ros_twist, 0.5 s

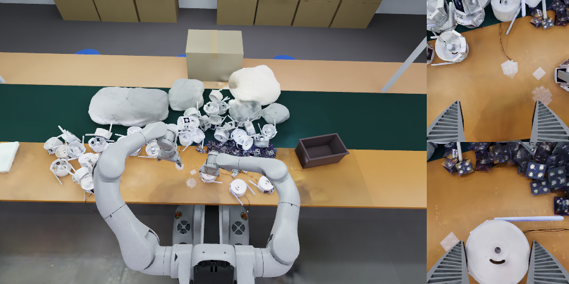R 553 24 39, 26 7 -96, -18 -98 -12, 109. L 541 250 191, 14 11 -98, -18 -98 -13, 118. Camera -92 16 1373, 55 -1 -83, 1 -100 2

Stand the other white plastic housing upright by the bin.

right_twist: {linear: {x: 0.030, y: -0.042, z: 0.162}, angular: {x: 0.01, y: -0.02, z: -0.01}}
right_gripper: {position: 0.068}
left_twist: {linear: {x: 0.000, y: 0.000, z: 0.000}, angular: {x: 0.00, y: 0.00, z: 0.00}}
left_gripper: {position: 0.120}
